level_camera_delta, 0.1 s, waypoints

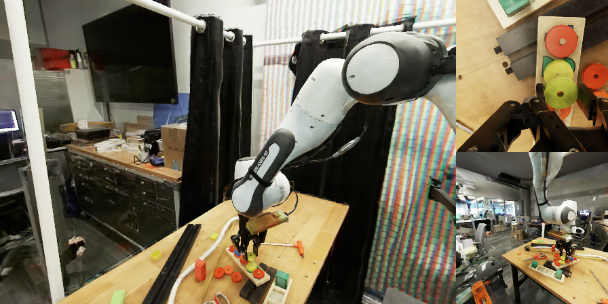R 73 536 649, 5 100 -5, -87 2 -50, 36. Camera 606, 0 25 97, 100 1 0

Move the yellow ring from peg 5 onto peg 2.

R502507491498500499465
